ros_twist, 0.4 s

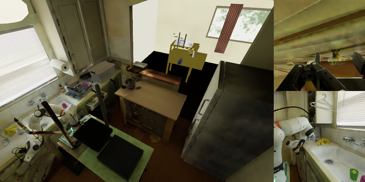R 256 658 20, 49 52 -70, 0 -80 -60, 62. Camera -1320 489 1755, 39 -66 -64, -86 -51 0

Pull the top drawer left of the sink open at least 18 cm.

twist: {linear: {x: 0.000, y: -0.001, z: 0.000}, angular: {x: 0.00, y: -0.01, z: 0.00}}
gripper: {position: 0.062}
